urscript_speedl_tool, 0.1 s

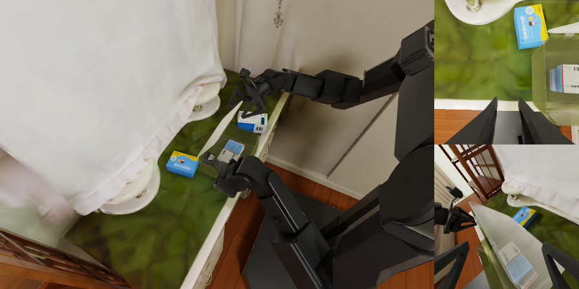R 69 580 571, -75 37 -55, -43 36 83, 100. L 5 672 333, -47 86 22, 45 2 89, 29. Camera 809, 0 81 59, 100 0 0

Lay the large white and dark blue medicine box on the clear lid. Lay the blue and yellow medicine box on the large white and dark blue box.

speedl(in_tool([-0.182, -0.127, -0.035, -0.18, -0.24, 0.17]), a=5) # right
rq_move(0) # right
speedl(in_tool([0.186, 0.095, 0.133, 0.05, 0.01, -0.31]), a=5) # left
rq_move(158) # left
